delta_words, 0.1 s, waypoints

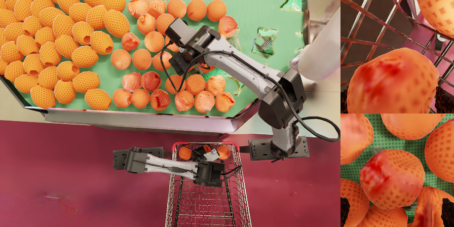R -32 774 332, -18 95 25, 81 0 59, 91. L 39 1355 -13, 19 89 41, 49 28 -83, 74. Camera 896, -12 98 17, 99 12 0

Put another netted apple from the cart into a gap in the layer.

R right 30 up 41 near 42 tipaway 4 ccw 8 tipleft 3 open 3 L left 2 up 75 near 17 tipright 1 close 8
